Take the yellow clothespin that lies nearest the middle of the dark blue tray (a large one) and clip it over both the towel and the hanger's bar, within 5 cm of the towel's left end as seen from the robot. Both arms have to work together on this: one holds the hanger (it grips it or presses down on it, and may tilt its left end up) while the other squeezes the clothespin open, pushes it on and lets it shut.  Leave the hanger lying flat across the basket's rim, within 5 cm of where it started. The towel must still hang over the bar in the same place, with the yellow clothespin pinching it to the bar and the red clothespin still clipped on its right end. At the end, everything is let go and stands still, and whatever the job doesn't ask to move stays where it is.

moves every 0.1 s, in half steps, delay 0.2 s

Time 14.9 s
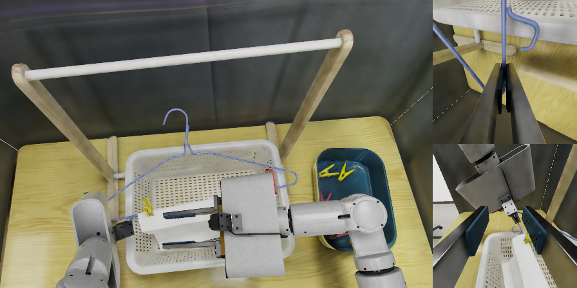C568 R484644270402519495495502600041e583648213 L448676281477591535518540410003e412564241

R506500474 L488516503469492490500e492516501
R503502488e514506497 L486516499468494492500
Re512500505 L486516497470496492500
L486516493474496492500
L487516489476498494500e504534502
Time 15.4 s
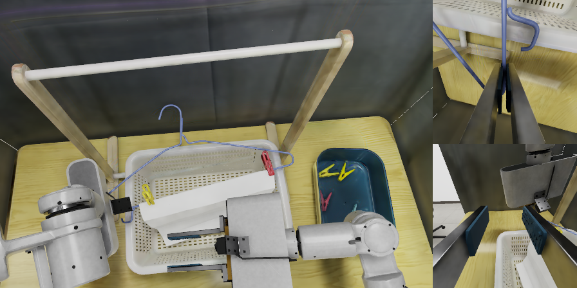C568 R486643263402519495495502600041e586652207 L448678284486599510527513405003e410567242

L485514487484500499516e504518502
L487510483492500499516
L487504483494502500515
L487500485494502502506
L489476487492502501500
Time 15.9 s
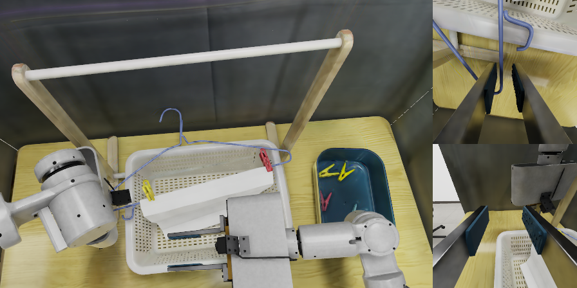C568 R486643263402519495495502600041e586652207 L449679285490599500529503404020e412570242

L491456485492502501500
L491458487494502502500e496468496
L491464487494502502500e498470496
L491484485494502500500
L487504485494502500500
